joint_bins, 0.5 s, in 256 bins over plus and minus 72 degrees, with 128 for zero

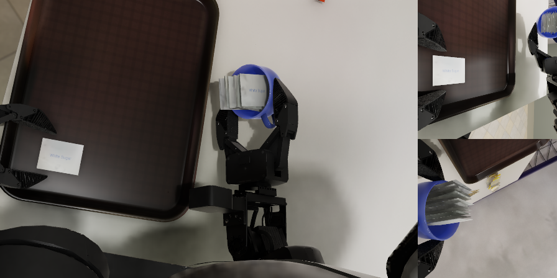R joints 29 -1 26 -102 70 4 -20, 373 -17 110, 97 22 -9, 18 -46 87, 85. L joints 30 34 11 -85 -1 -28 -76, 191 256 11, 7 -82 -57, -100 -9 0, 64. Camera 88 233 875, 22 -24 -94, 23 -93 29

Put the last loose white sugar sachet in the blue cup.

128 128 128 128 128 128 128 193 128 128 128 129 128 127 128 99
